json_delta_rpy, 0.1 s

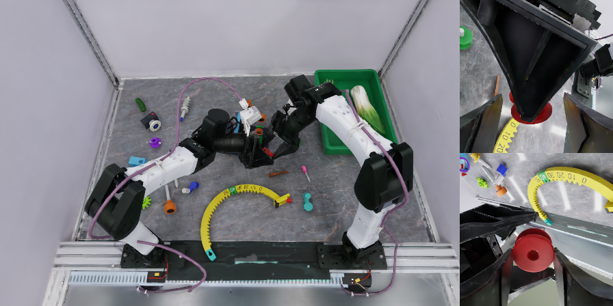R 271 -54 193, -11 57 -81, -37 -78 -50, 43. L 263 -48 187, 13 -95 -28, -83 -26 50, 70. Camera -149 24 948, 48 4 -88, 1 -100 -4

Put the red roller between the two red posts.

{"right": {"grip": 0.36}}
